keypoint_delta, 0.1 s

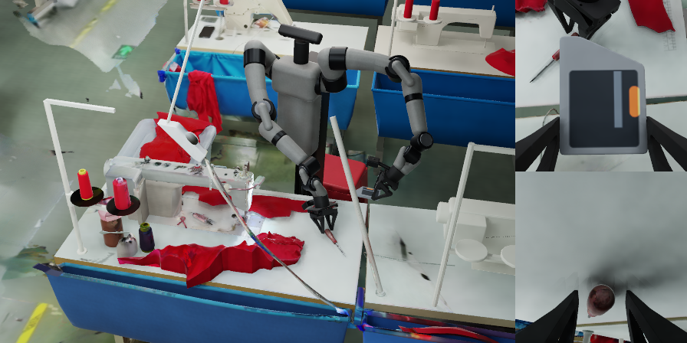R 260 1580 1832, 20 87 -45, 83 9 55, 40. L 431 1426 1856, -55 83 4, 27 13 95, 68. Camera 1600, 0 58 81, 100 0 0

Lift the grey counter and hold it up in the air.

R498488508497502501505501506 L494485490499496473507505558
